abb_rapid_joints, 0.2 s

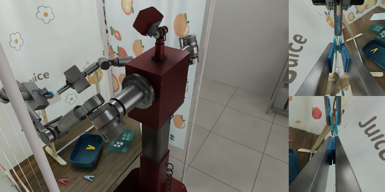R joints 164 -114 24 37 66 -32 129, 552 168 438, 42 79 -44, 81 -11 58, 1. L joints -135 -78 94 -78 -66 91 96, 554 233 450, 28 -81 -52, -80 11 -59, 14. Camera -437 756 1142, 46 -68 -58, -83 -56 0
T_ROB_R: MoveAbsJ [164.4,-114.0,24.5,37.3,66.4,-32.4,129.0], vmax, fine, tool0;
T_ROB_R: g_MoveTo 1.3;
T_ROB_L: MoveAbsJ [-134.8,-78.1,94.1,-78.4,-66.1,91.4,95.9], vmax, fine, tool0;
T_ROB_L: g_MoveTo 14.1;

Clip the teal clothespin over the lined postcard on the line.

T_ROB_R: MoveAbsJ [164.3,-114.1,24.8,36.7,67.8,-32.1,127.0], vmax, fine, tool0;
T_ROB_R: g_MoveTo 0.0;
T_ROB_L: MoveAbsJ [-134.7,-78.2,94.4,-78.4,-65.8,91.3,95.7], vmax, fine, tool0;
T_ROB_L: g_MoveTo 9.2;
